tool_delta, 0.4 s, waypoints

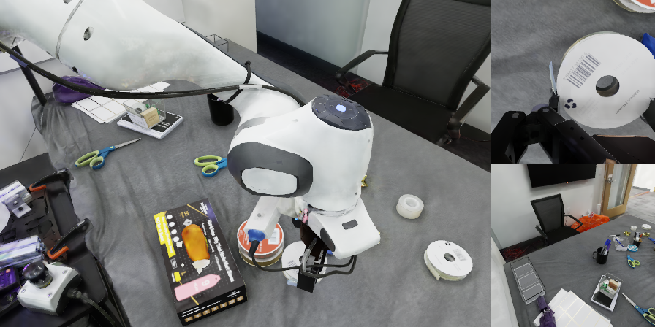R 96 554 317, 0 100 0, 42 0 91, 79. Camera 629, -4 67 74, 100 6 0

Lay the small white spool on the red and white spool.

R560526496500500500491
